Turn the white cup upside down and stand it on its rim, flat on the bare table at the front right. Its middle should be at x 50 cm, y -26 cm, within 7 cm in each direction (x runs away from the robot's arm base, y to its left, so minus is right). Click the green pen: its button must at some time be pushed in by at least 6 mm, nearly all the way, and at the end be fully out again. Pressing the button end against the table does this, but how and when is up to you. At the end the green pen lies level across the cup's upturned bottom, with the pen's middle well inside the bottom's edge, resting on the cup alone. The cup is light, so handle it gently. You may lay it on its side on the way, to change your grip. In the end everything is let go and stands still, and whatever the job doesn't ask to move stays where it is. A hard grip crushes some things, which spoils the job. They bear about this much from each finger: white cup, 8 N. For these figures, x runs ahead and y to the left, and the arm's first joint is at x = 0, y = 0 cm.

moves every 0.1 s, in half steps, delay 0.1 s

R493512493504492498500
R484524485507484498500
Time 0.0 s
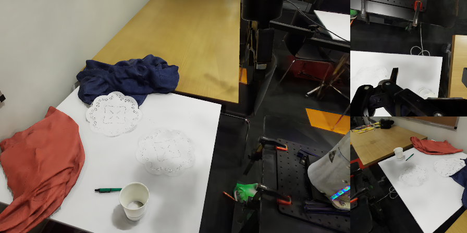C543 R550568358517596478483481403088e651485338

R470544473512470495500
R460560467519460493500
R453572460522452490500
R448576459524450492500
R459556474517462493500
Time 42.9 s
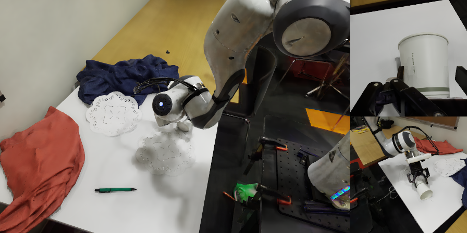C543 R529672434535569564588500452074e562529358

R504498504515502489500
R503494503514502491500
R503488503510502492500
R504484504508502494500
R506482503507502493500
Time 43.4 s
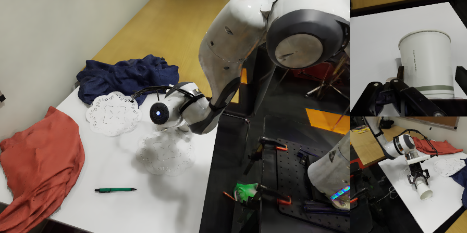C543 R529675434537564567587501452074e560533357

R507482501505502494500
R504484498504502496500
R503490497
R503492497
R503496497
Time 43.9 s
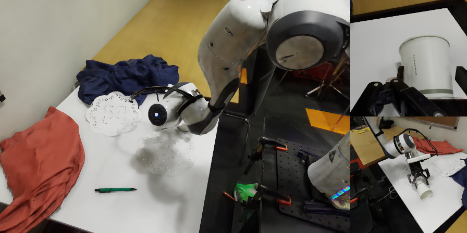C543 R529673435539561569587500451074e559533356

R503498497
R503498497
R503498497
R503498497
R503498497
R503498497
hold
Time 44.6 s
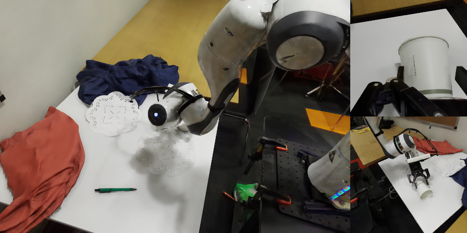C543 R529673435539561569587500451074e559533356

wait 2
R504500498
R504502498
R504506501499496499500
R504512504499494499500
R503518506499490499500
R500524508499488499500
R496524510500488500500
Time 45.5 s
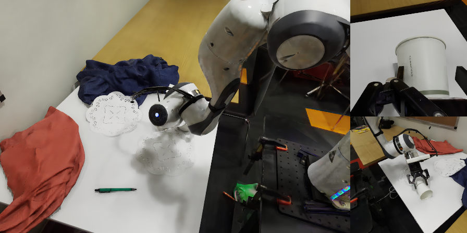C543 R531673435539561568587499451074e559533356

R493528510499490501500
R491532510499490501500
R491534510499492501500
R491536510500492503500
R488536511500492503500
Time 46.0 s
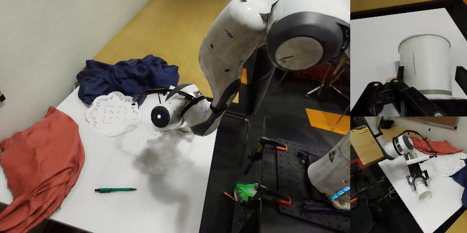C543 R532675435539561569588498452074e559534356

R486532512500492503500
R484526512503492503500
R482524514503494503500
R482522514502494504500
R479522514502494504500
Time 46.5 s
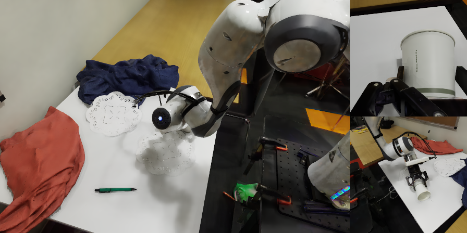C543 R532676434539562569588497453074e559535356

R484520512502494504500
R488516511
R493512505
R494512500
R497510497
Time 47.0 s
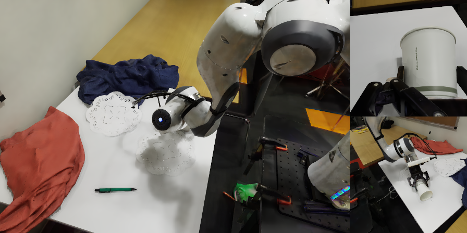C543 R530677436536561570589498455074e558537356

R497510497
R497510497
R497508497
R498508496
R498508496
R498508496
R498508496
R498508496
R498508496
R498508496
R500508497
R498508496
R498508496
R498506496
R500506497
R500506497
R498506496
R498506496
R498506496
R500506497
R500506497
R501502499494500503500
R503496500490500505500
R503490494485500508500
R505482488481498509500
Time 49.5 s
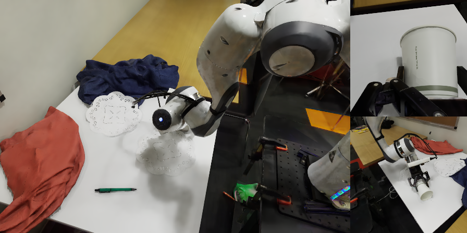C543 R530678437535562570590500455074e558537356

R503478473475496510500
R501476460474494508500
R497472446475492507500
R498472439478492504500
R503470443483492501500
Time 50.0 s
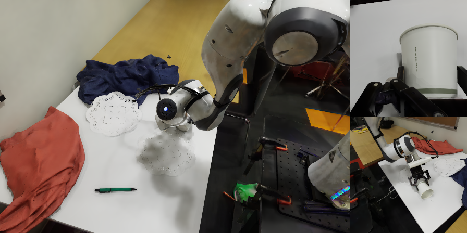C543 R527678435528572564591502458074e560533359

R509470449484494499500
R512468457486494498500
R512468463487494499500
R512466465487494499500
R514466472490496496500
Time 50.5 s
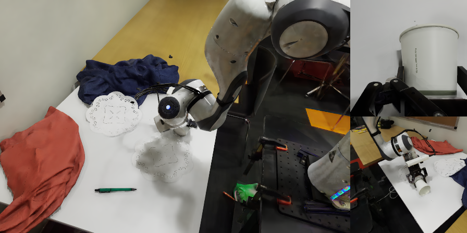C543 R524679428524576560592502461074e562530359

R516466474490496496500
R514466472490496496500
R514466472491496498500
R516466477491498498500
R516466482493498496500
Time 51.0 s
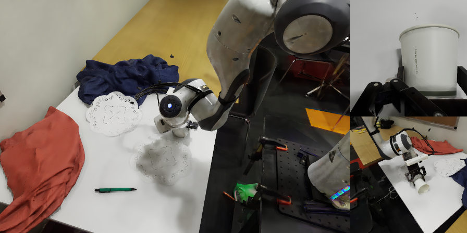C543 R523678425521579558593502462074e563528359

R518466486496498496500
R518466489496498496500
R521466489497498494500
R519466491497498494500
R517468491
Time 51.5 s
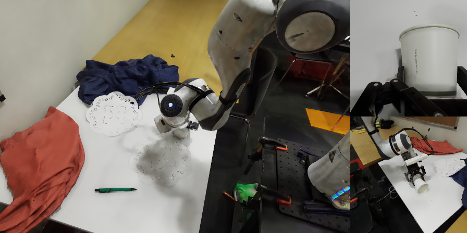C543 R524678424521580557593501463074e563527359

R510472495
R504478498
R504486501
R501496501
R500504503
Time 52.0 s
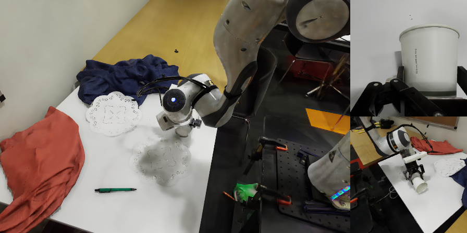C543 R526673423522580556593500464074e566522360

R499506501
R497508503
R496508504
R496508504
R496508504
R496506504
R494506503
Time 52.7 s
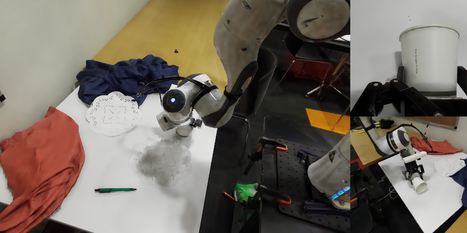C543 R526673423523580556593499464074e566522359

R493504505
R494502503
R494502503
hold
hold
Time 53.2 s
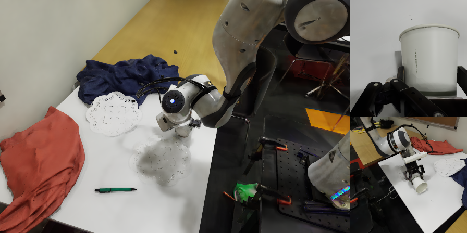C543 R526674423522580556593499464074e565523360

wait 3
R503496500492502503500
R503494503486502506500
R505488507474500511500
R503482508463498515500
R508476510454498518500
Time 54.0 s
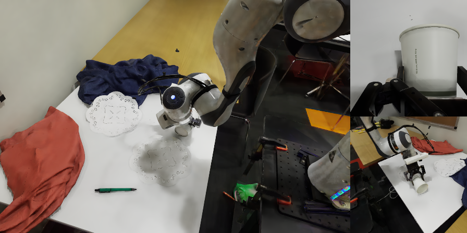C543 R526675425521583552593500462074e567523363

R512470508450498520500
R514466505450496520500
R513466501450494522500
R510468498452494524500
R508470497453494522500
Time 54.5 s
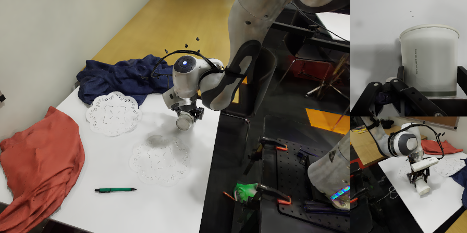C543 R527673430513595527592498461074e578519379

R507472498453494522500
R506476500454494524500
R509478502456494522500
R510484504456494519500
R507490504456494519500
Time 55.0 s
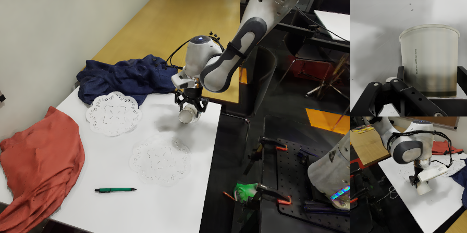C543 R529669432501600499592499460074e594518396

R499494507454494521500
R493498510456494522500
R491502513454494524500
R489506515454494524500
R487506515454496524500
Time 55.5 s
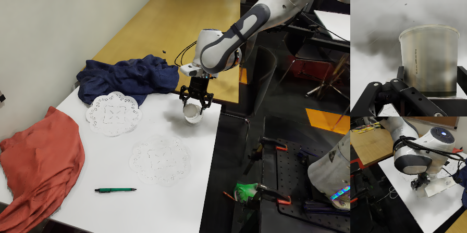C543 R532668434491596472592497461074e609523408

R487508515453496525500
R485506516453496525500
R485508516455496526500
R484510518455498526500
R482512516455498526500
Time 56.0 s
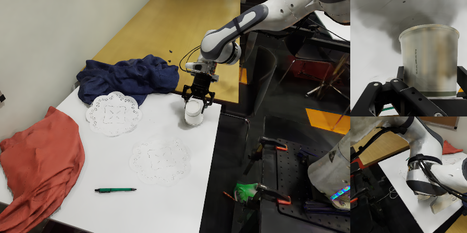C543 R534669436481583447592496462074e618537417

R484514515457498526500
R482510514470498521500
R481512512474498520500
R483510509474498520500
R485506508477498517500
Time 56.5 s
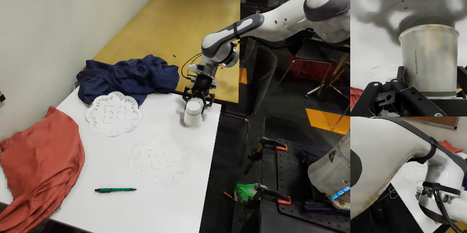C543 R534672437474567430593497462074e621553421

R486508509480498517500
R486510509482498514500
R486506506488498513500
R486504506493498510500
R488500505498498509500
